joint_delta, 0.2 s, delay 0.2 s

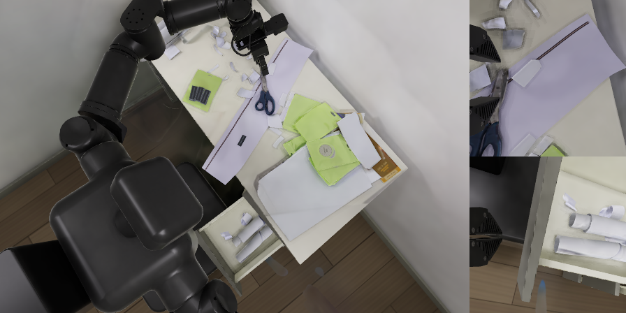R joints 157 -107 -33 -107 -57 -48 -38, -69 -325 -192, 25 24 -94, 25 -95 -17, 4. L joints 88 140 95 -59 105 79 16, 582 263 66, 18 -10 -98, -30 -95 4, 47. Camera 175 -107 997, 12 16 -98, 80 -60 0

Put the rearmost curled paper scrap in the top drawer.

R500500500500500500500499 L460610412725330481287501
